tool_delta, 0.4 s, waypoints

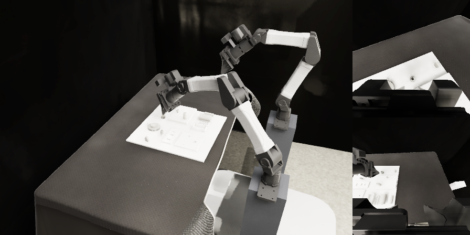R 256 601 1414, -67 68 28, 40 1 92, 74. L -49 760 1255, -50 70 51, 73 2 69, 36. Camera 819, 0 53 85, 100 0 0

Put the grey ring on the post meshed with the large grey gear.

R500500500500500500500 L503504521498501499499
